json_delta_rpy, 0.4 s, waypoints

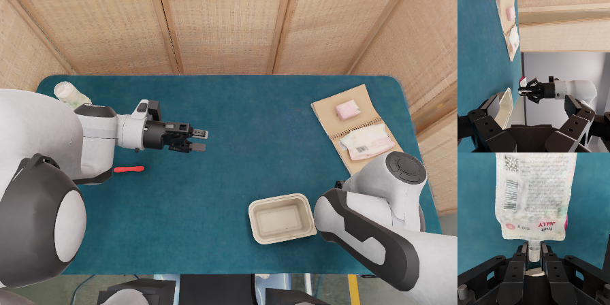R 321 -316 91, -8 1 -100, -99 -8 8, 14. L 461 65 195, -2 -99 -14, 0 -14 99, 85. Camera 179 -18 864, 36 2 -93, 7 -100 1

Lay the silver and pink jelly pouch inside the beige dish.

{"right": {"position": {"x": -38.3, "y": 182.7, "z": 21.7}, "rotation": {"roll": 2.1, "pitch": 8.3, "yaw": 12.8}, "grip": 0.00}, "left": {"position": {"x": -0.2, "y": 0.1, "z": 0.0}}}
